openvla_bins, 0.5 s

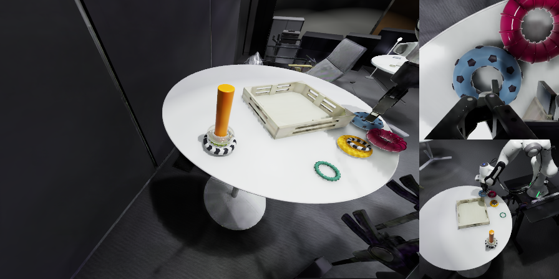R 558 -80 497, -2 70 71, -81 41 -42, 50. Camera 350, 1 -69 -72

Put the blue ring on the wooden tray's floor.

128 128 128 128 128 128 145
